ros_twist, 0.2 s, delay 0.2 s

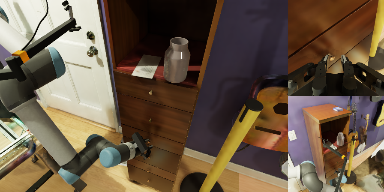R 823 -99 -392, 49 64 -59, 60 -74 -30, 29. Camera 863 -617 418, -8 74 -67, 99 10 -1

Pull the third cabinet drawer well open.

twist: {linear: {x: -0.013, y: -0.044, z: 0.000}, angular: {x: 0.00, y: 0.00, z: 0.00}}
gripper: {position: 0.029}
